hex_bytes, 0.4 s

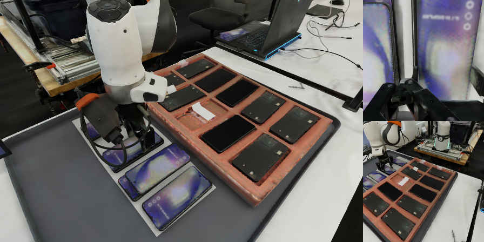R -113 444 376, 1 100 0, -67 0 74, 69. Camera 466, 1 69 72, 100 -2 0

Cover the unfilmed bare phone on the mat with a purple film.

8017F37FA800800800555
